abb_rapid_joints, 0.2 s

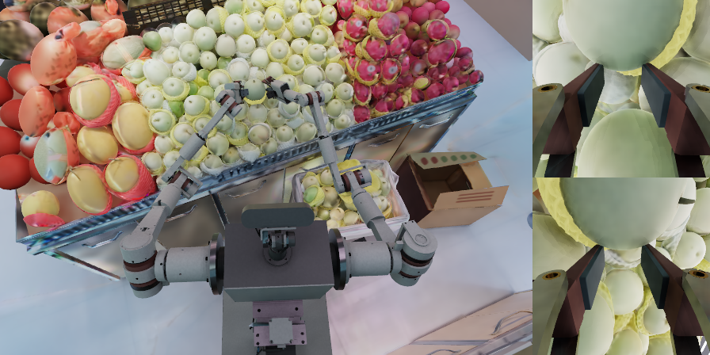R joints 160 -101 -100 -47 19 59 -110, 839 8 1130, 75 42 -51, 38 37 85, 34. L joints -143 -93 135 -78 -11 78 42, 809 120 1126, 70 -18 -69, -71 -7 -70, 35. Camera -199 24 2222, 46 0 -89, -3 -100 -2
T_ROB_R: MoveAbsJ [160.0,-101.1,-100.4,-46.9,18.6,59.3,-110.2], vmax, fine, tool0;
T_ROB_R: g_MoveTo 34.4;
T_ROB_L: MoveAbsJ [-143.2,-93.2,134.8,-77.5,-11.0,78.2,42.4], vmax, fine, tool0;
T_ROB_L: g_MoveTo 34.5;

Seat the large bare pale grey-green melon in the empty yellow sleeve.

T_ROB_R: MoveAbsJ [160.0,-101.4,-100.4,-46.9,18.6,59.4,-109.9], vmax, fine, tool0;
T_ROB_R: g_MoveTo 34.6;
T_ROB_L: MoveAbsJ [-142.9,-93.1,134.8,-77.9,-11.2,77.6,42.8], vmax, fine, tool0;
T_ROB_L: g_MoveTo 33.8;
